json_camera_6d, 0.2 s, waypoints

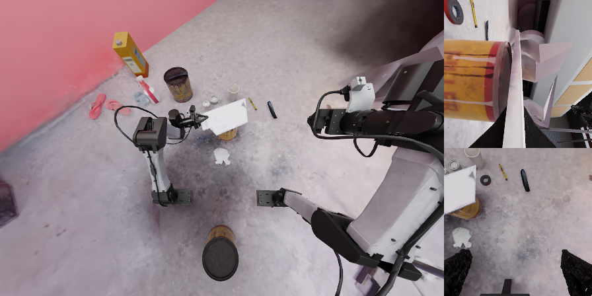R 334 -90 402, 4 -28 96, 100 1 -4, 94. L -95 -187 770, 95 -28 13, 4 -32 -95, 10. Camera 907, -2 -29 -96
{"right": {"position": [0.334, -0.090, 0.402], "rotation": [-0.002, -0.961, -0.276, 0.999, 0.009, -0.039], "gripper": 0.094}, "left": {"position": [-0.095, -0.187, 0.770], "rotation": [-0.307, -0.904, 0.297, 0.036, -0.323, -0.946], "gripper": 0.010}}

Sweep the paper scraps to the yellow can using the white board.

{"right": {"position": [0.334, -0.090, 0.402], "rotation": [-0.004, -0.961, -0.276, 0.999, 0.007, -0.038], "gripper": 0.094}, "left": {"position": [-0.095, -0.188, 0.780], "rotation": [-0.308, -0.916, 0.257, 0.036, -0.281, -0.959], "gripper": 0.000}}
